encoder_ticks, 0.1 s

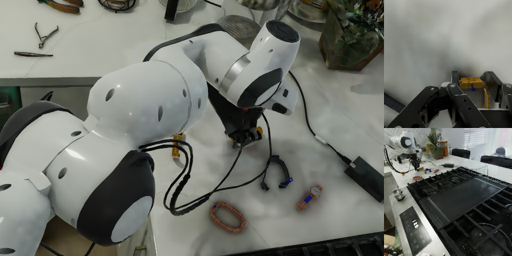R joints 6 43 -9 -71 7 115 22, 752 2 15, 0 0 -100, 44 90 0, 41. Camera 75 -217 869, 56 28 -78, 64 -74 20
2116,2536,1949,1245,2128,3352,2303,41

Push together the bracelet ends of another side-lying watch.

2115,2528,1949,1251,2126,3335,2303,60
